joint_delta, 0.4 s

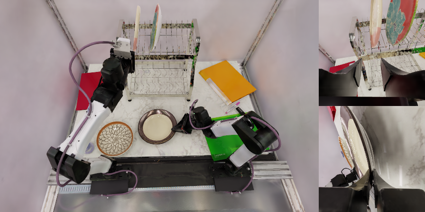R joints 33 92 25 27 -23 66, 225 -33 50, 37 73 -57, -17 -55 -82, 6. L joints -26 72 77 -4 -19 7, 399 183 431, 99 -11 1, -11 -99 -12, 39. Camera -185 47 970, 52 0 -85, -2 -100 -1

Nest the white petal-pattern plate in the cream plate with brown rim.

R401427490411317374494 L450481432380413508501
